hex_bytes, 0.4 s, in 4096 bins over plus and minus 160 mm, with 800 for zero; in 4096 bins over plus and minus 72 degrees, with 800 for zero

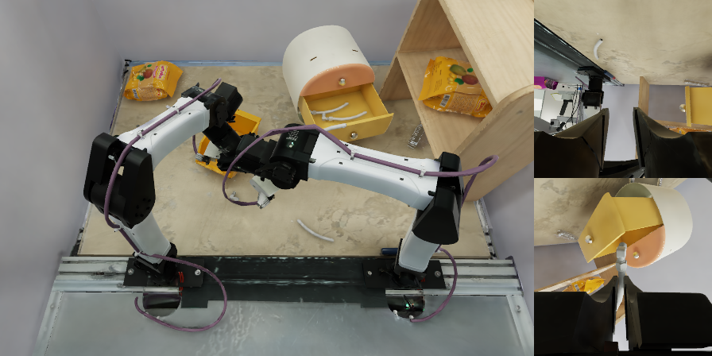R 86 631 414, 18 73 66, -71 -37 60, 7. L -14 723 402, 52 83 -22, 27 9 96, 33. Camera 879, -1 89 46, 100 1 0

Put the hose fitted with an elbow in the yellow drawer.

49D8E3B4484DAA6A30FFFA467948D97869EE861A06
